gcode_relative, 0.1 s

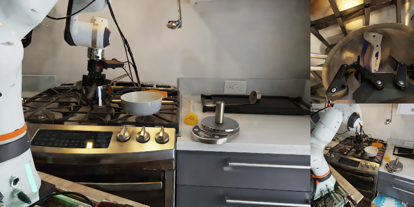R 583 229 89, -13 8 -99, -99 -7 13, 76. Camera -318 -554 414, 85 43 -30, 45 -89 -1

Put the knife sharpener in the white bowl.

G91 G1 X-0.2 Y0.2 Z-3.1 A0.0 B0.3 C0.0 S76.2
